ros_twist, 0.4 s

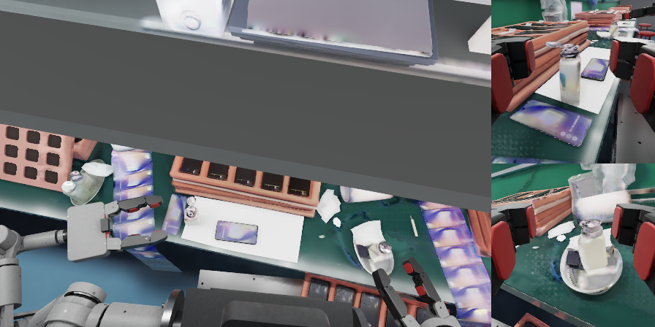R 210 -443 136, 91 39 -13, 37 -91 -20, 106. L 306 353 146, 32 -94 -13, -95 -31 -6, 106. Camera 79 54 1171, 41 2 -91, 9 -100 2

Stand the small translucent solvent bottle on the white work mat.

right_twist: {linear: {x: 0.000, y: -0.020, z: 0.001}, angular: {x: -0.13, y: -0.03, z: 0.07}}
right_gripper: {position: 0.106}
left_twist: {linear: {x: 0.000, y: 0.000, z: 0.000}, angular: {x: 0.00, y: 0.00, z: 0.00}}
left_gripper: {position: 0.106}
